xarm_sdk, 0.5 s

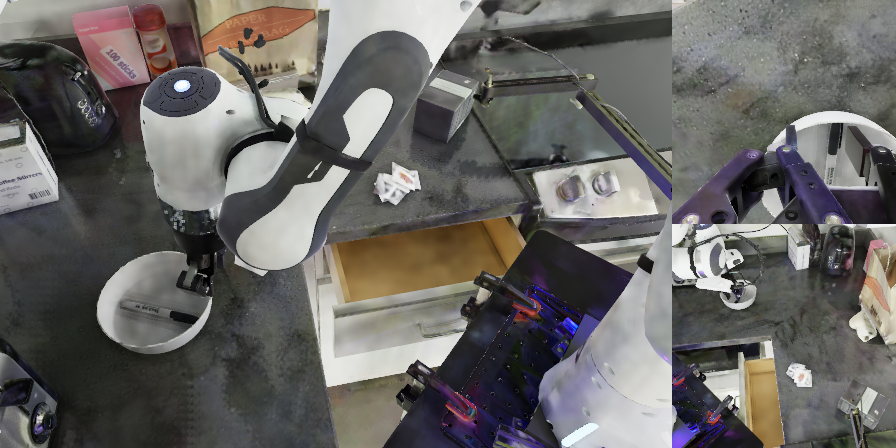R 516 189 112, 15 -1 -99, -41 91 -8, 42. Camera 115 420 715, 40 -52 -75, -80 -61 0
arm.set_servo_cartesian([516.3, 189.0, 112.3, -175.6, 7.4, -154.9])
arm.set_gripper_position(408)

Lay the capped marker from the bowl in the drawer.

arm.set_servo_cartesian([564.7, 229.9, 119.6, -180.7, 5.6, -158.2])
